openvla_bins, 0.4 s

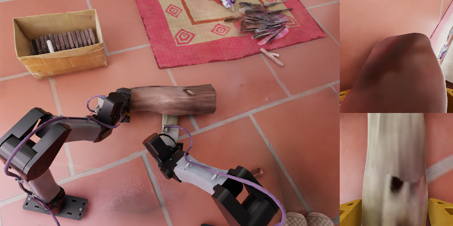R -10 125 879, 0 -21 98, 99 13 3, 61. L -172 -47 906, 22 -43 88, 12 -88 -46, 78. Camera 865, 11 -44 -89

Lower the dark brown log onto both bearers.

128 128 128 128 128 128 105 128 127 127 128 127 129 109
